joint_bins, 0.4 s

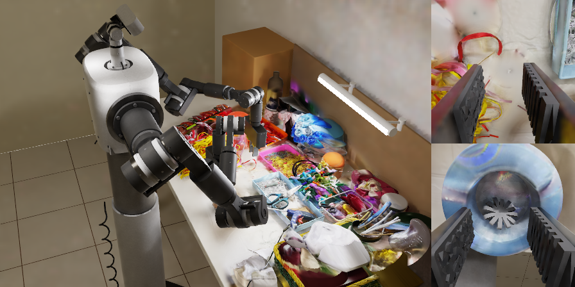R joints -58 91 38 -103 28 121 58, 316 -74 126, 0 1 -100, 10 -99 -1, 37. L joints -130 -101 150 -71 -30 101 -61, 544 88 119, -1 0 -100, -2 -100 0, 27. Camera -253 -1453 1342, 31 77 -56, 93 -37 0

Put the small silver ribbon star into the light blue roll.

130 129 129 126 131 133 130 111 128 128 128 128 128 128 128 84
